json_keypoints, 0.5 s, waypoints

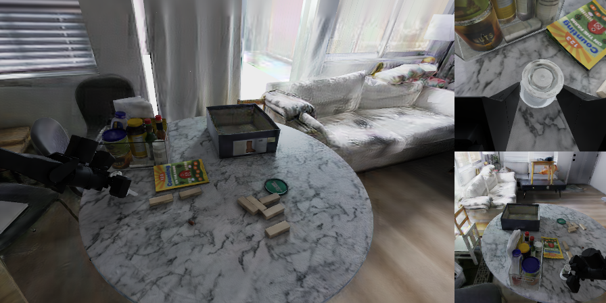R 391 94 50, 67 17 -73, 25 -97 1, 42. Camera 136 -512 561, 69 46 -56, 57 -82 3
{"arm": {"points": [311.6, 73.8, 137.5, 383.8, 123.6, 50.0, 399.1, 63.7, 50.4]}}

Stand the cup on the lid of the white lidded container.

{"arm": {"points": [402.7, 72.5, 266.6, 468.8, 128.4, 178.6, 489.3, 75.1, 178.7]}}
